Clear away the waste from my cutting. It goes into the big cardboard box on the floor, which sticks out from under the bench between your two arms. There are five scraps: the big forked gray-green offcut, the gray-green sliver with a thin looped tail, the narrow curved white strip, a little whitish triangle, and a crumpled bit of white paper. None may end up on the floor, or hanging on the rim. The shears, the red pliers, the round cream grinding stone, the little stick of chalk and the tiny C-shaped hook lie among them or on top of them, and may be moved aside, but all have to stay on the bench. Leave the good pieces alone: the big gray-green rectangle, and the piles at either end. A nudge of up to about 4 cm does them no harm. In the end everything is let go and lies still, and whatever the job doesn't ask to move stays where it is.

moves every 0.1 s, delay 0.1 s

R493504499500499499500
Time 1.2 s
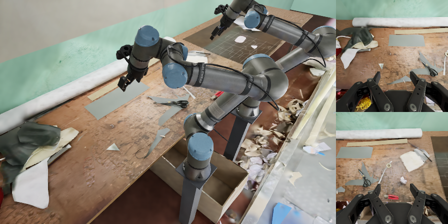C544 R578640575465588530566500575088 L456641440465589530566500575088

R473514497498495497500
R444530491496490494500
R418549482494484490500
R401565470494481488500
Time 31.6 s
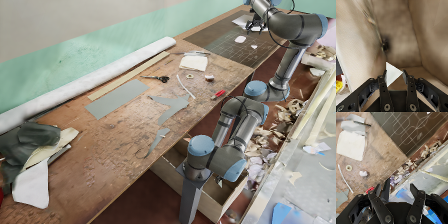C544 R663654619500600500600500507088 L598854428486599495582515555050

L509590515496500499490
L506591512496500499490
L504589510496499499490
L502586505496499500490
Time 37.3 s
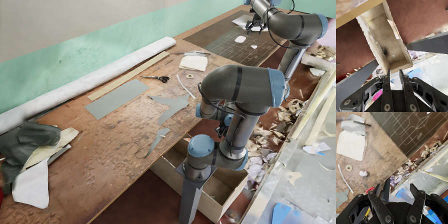C544 R663654619500600500600500507088 L586744451500600499593500538029

L487442527501506500500
L487443529501507500500
L487444530500506500500
L488445532500506500500
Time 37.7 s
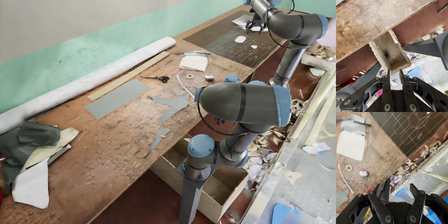C544 R663654619500600500600500507088 L582723461500600500595500530029

L488445533500506500500
L492466521500504500500
L496485509
hold
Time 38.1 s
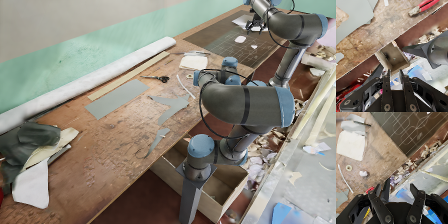C544 R663654619500600500600500507088 L578706471500600499597500524029

hold
L499499505
L497496521500499500500
L492492544501497500500
L486490568501496500500
L480493585500494500500
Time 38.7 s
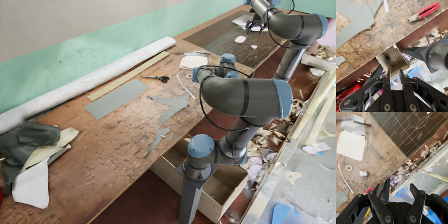C544 R663654619500600500600500507088 L577705481500600500596500526029

L473498600500494500500
L465507609500493500500
L457517614500493500500
L450528612500492500500
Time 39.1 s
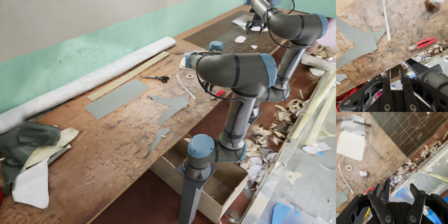C544 R663654619500600500600500507088 L564706523500600500594500535029

L447537604500493500500
L445543593500493500500
L448545580500494500500
L453543564500495500500
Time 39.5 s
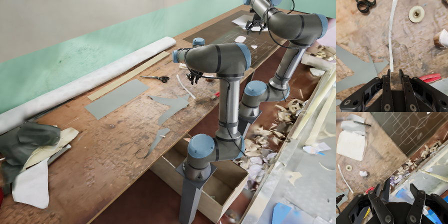C544 R663654619500600500600500507088 L545720558500600500590500544029

L463536547500497500500
L477523527
L490510512
L497502503
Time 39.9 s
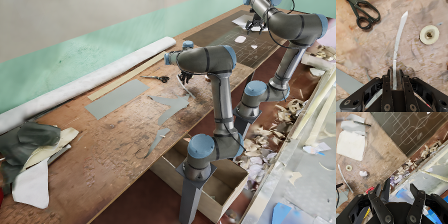C544 R663654619500600500600500507088 L536730571500600499589500546029

hold
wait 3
L500511500500501500500
L502531500500505500500
L502540498500507500500
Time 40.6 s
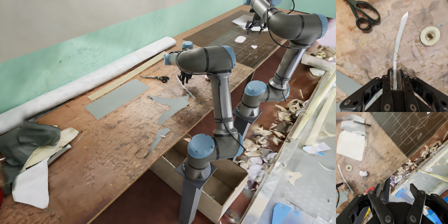C544 R663654619500600500600500507088 L535734571500600500590500545029

L502526498500505500500
L502508498
hold
L502500499
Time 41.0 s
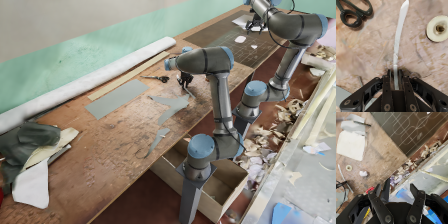C544 R663654619500600500600500507088 L536741571500600500591500541029

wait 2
L501501500
hold
L500501500
L500502500
L500502500
L500503500
L500503500
L500503500
L500502500
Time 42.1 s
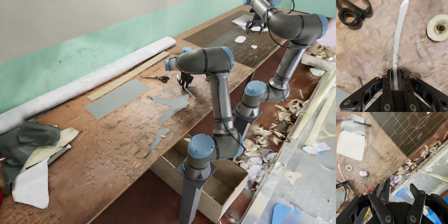C544 R663654619500600500600500507088 L536741571500600500591500541029

L500502500
L500502500
L500500500
hold
L500499500
L500498500
hold
L500498501500500500470
L500498501500500500470
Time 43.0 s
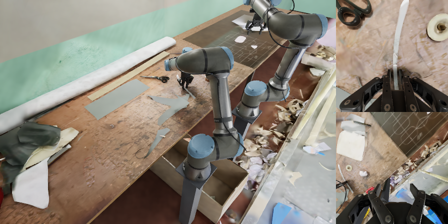C544 R663654619500600500600500507088 L536741571500600500591500541029

L500498501500500500471
L500499500500500500486
L500498500501500500487
L500498500501500500487
L500485500
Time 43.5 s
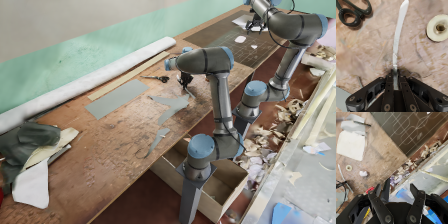C544 R663654619500600500600500507088 L536741571500600500591500541013

L500472500
L500454500
L500446500
L500442500
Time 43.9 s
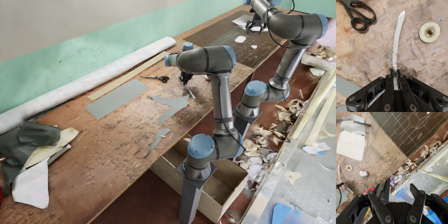C544 R663654619500600500600500507088 L536730571500600500591500541013

L500442500
L500443500
L500442500
L500463500
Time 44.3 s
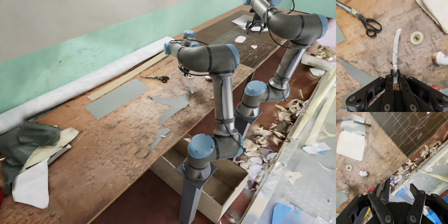C544 R663654619500600500600500507088 L536706571500600500591500541013

L500484500
hold
hold
hold
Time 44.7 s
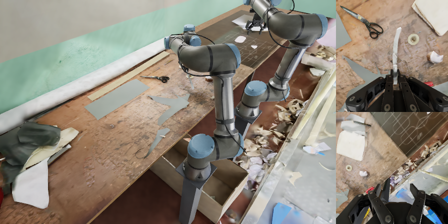C544 R663654619500600500600500507088 L536702571500600500591500541013

L504498498
L517494490
L536488478500502500490
L555482463
L569478449501504500490
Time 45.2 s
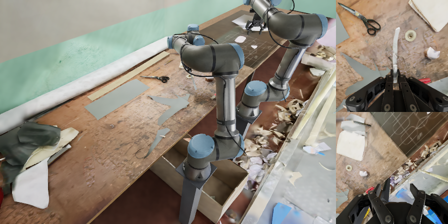C544 R663654619500600500600500507088 L544700566500600500592500540013

L579476433501504500490
L584478418501505500490
L584481403501505500490
L580486391501506500490
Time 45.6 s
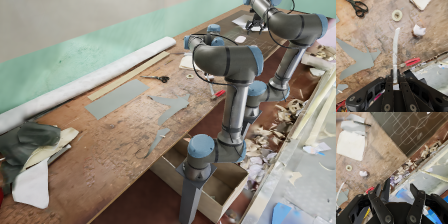C544 R663654619500600500600500507088 L573692539500600501594499535013

L572492380501506499490
L562500373501506499490
L548509370501506499490
L536517370501506500490
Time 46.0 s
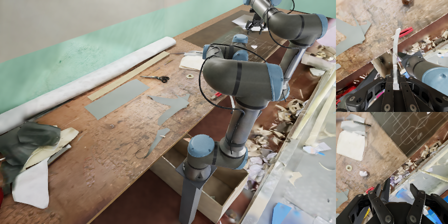C544 R663654619500600500600500507088 L598690495501600502596498527013

L522524375501505499490
L511529384501505499490
L502533395501505499490
L496534408501505500490
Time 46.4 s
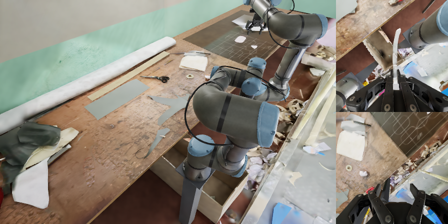C544 R663654619500600500600500507088 L605699450502600503598497520013

L492534423501504499490
L490529440500503499490
L491523457
L494514474
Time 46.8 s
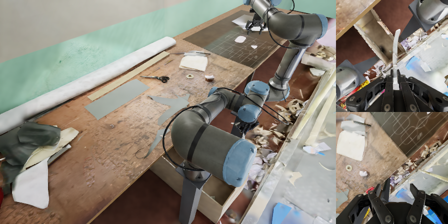C544 R663654619500600500600500507088 L602710422504600504599496516013

L497507489
L499502498
hold
hold
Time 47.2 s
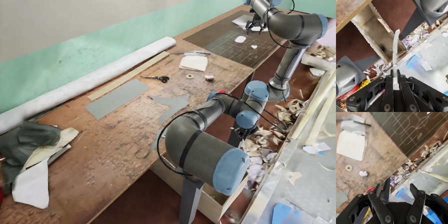C544 R663654619500600500600500507088 L601713418504600504599496515013

hold
L501501502
L502504505
L504509511500499501490
L505514518500498502490
L507520524499496503490
L507525529499496503490
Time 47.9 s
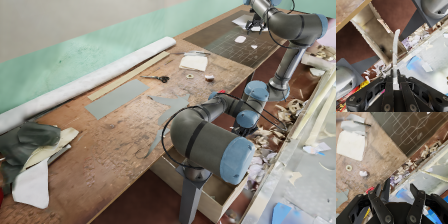C544 R663654619500600500600500507088 L603716422502600504599497517013

L508530532499495503490
L507536534500494504490
L506543535499493504490
L503550535499493505490
